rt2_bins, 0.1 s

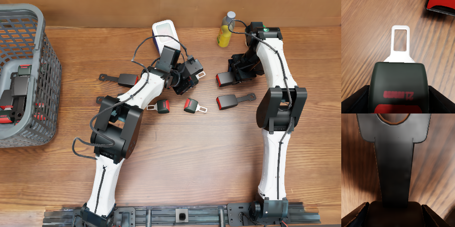R 499 -228 32, -3 24 -97, -98 -21 -3, 47. L 488 -53 41, 32 -58 -75, -89 -46 -3, 50. Camera 35 46 888, 35 -3 -94, -4 -100 1

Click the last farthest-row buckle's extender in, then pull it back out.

0 124 127 137 130 123 128 177 123 126 137 129 125 126 178
